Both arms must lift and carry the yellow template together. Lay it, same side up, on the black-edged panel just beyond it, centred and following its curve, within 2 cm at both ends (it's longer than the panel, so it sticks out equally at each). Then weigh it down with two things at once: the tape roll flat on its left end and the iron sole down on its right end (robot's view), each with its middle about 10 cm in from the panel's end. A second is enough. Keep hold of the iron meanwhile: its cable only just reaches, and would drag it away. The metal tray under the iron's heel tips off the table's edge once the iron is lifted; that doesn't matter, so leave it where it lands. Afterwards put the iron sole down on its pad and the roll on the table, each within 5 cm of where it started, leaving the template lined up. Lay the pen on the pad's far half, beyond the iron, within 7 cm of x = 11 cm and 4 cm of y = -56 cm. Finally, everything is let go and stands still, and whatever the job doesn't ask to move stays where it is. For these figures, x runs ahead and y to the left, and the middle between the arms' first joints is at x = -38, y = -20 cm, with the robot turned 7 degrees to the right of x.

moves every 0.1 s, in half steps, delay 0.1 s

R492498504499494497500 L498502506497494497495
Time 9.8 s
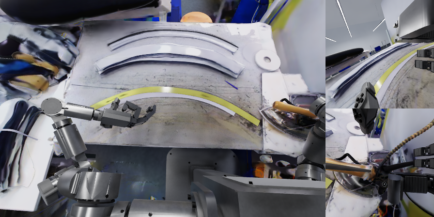C571 R672634305502582558421466551124e628642243 L459652313504536593600501495129e419639240

R487496508497488497500 L497506508493490491495
R473496516492474493500 L494508517489480483494e491500478
R460494522487462489500 L491512525484470479492e494502470
R451492525484452486500 L489516530480462474494
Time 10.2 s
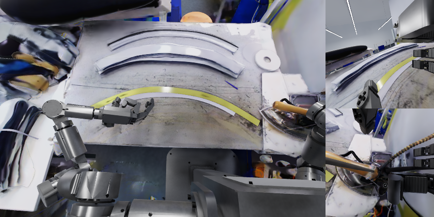C571 R668633307498585553413473540124e628643241 L457652317496540591599493507113e419640238

R443490531482446485500 L487516538479456469492
R442490533482444485500e526516492 L485518542478454467489
R441490534483442483500e529514497 L487518542476454466492
R441488534484444484500 L488516540477456469491
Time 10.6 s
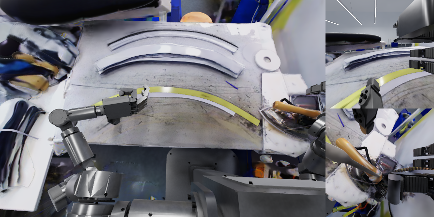C571 R655631313490592537401488504124e632647237 L454655326478557579588476541097e426645234

R439488534482444485500 L487516542478454467492
R439488534482442485500 L487518542478452467491
R439490534482442485500 L488518540477454469493
R439488534482444485500e500494517 L487518542478454467488
